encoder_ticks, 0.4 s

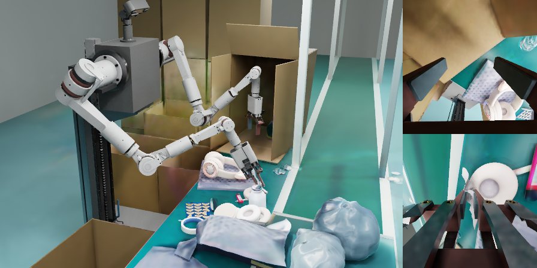R joints 136 -100 -121 -68 9 83 105, 600 -3 60, 47 16 -87, -82 -27 -50, 12. L joints -116 -101 90 -110 14 135 -37, 467 408 137, 0 0 -100, 68 -74 0, 78. Camera 951 -1675 901, -32 88 -34, 94 35 0
3597,915,676,1270,2148,2997,3247,12,732,899,3070,798,2208,3585,1629,78

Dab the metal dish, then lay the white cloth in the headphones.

3607,922,666,1261,2157,3007,3254,5,732,899,3070,798,2208,3585,1629,78
